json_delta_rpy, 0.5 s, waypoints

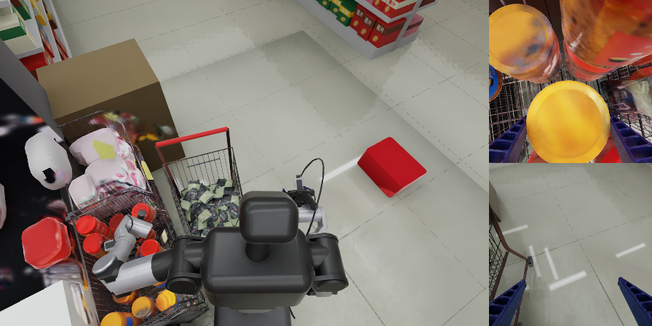R 434 -231 211, 79 10 -60, 13 -99 1, 103. L 141 615 129, -17 47 -87, 94 34 1, 85. Camera -167 39 1485, 51 -1 -86, -1 -100 0

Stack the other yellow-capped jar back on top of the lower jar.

{"left": {"position": {"x": -15.9, "y": -2.0, "z": 143.4}, "rotation": {"roll": -0.1, "pitch": 0.2, "yaw": 0.1}, "grip": 0.72}}
